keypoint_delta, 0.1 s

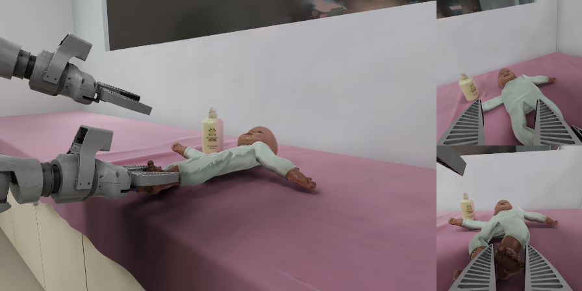R -123 208 704, 67 18 72, 73 3 -68, 55. L -193 58 804, 80 35 49, 45 19 -87, 98. Camera 275, 0 20 98, 100 0 0

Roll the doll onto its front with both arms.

R495490503531506470473492527 L541485504498508513491484513
